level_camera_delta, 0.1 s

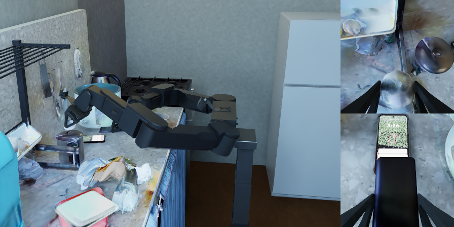R -293 763 1874, -61 79 -5, -11 -2 99, 64. L -411 589 1500, -58 79 17, 28 0 96, 50. Base. Camera 822, 0 34 94, 100 0 0

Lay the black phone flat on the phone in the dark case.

R488501498499501499459 L499501500500500500457 B500500500
